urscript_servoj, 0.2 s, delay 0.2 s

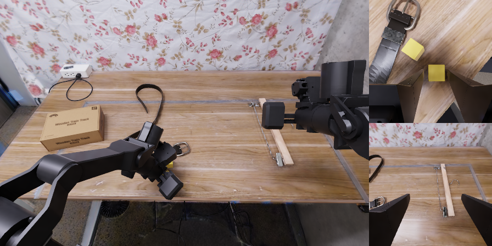R joints 2 66 64 -38 2 2, 342 -241 258, 77 0 -64, -1 -100 -2, 86. L joints -22 91 45 -22 11 24, 290 98 24, 26 -32 -91, -75 -66 2, 40. Camera -45 27 636, 68 1 -73, 1 -100 -1
servoj([0.0398, 1.1436, 1.1245, -0.6719, 0.0282, 0.0428]) # right
rq_move(1) # right
servoj([-0.3793, 1.5939, 0.7886, -0.3879, 0.2003, 0.4241]) # left
rq_move(137) # left

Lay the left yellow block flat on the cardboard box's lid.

rq_move(0) # right
servoj([-0.3799, 1.6036, 0.7837, -0.3751, 0.2013, 0.4253]) # left
rq_move(210) # left
